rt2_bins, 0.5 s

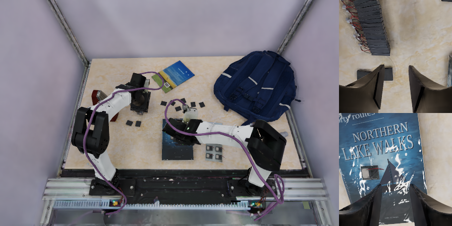R 215 -13 68, 55 -1 -83, -15 -98 -9, 39. L 366 193 65, 37 -9 -92, -16 -99 3, 36. Camera -156 21 970, 49 3 -87, 1 -100 -3

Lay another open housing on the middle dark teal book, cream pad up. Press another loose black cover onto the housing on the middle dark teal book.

0 109 54 101 118 130 139 144 179 64 107 131 144 113 152
